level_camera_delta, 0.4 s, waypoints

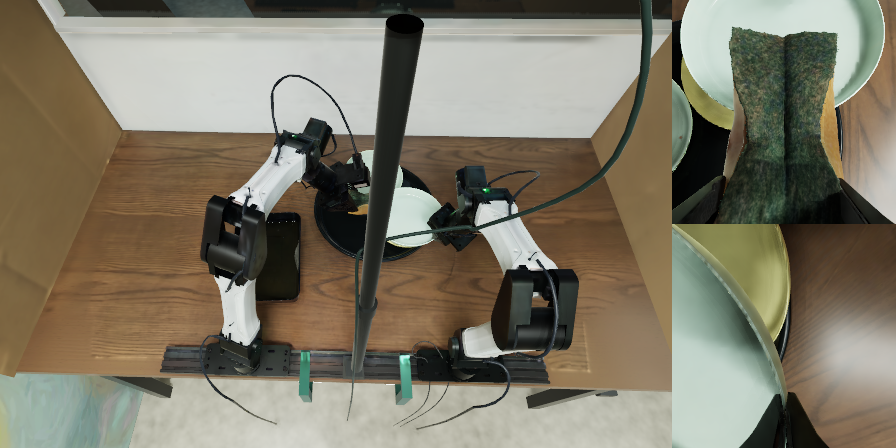R 249 826 477, -22 95 23, 65 32 -69, 3. L 41 766 545, 66 75 -3, -3 -2 -100, 49. Camera 959, 0 85 53, 100 0 0

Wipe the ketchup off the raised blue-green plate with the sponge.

R502501499500500500497 L499502499499500501496
